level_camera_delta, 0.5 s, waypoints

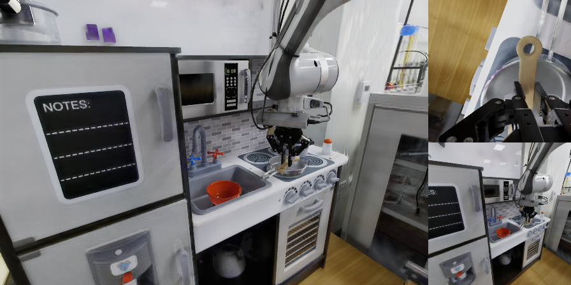R 221 282 611, 4 100 3, -79 2 62, 17. Camera 325, -1 32 95, 100 4 0

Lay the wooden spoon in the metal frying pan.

R494499515503499500483
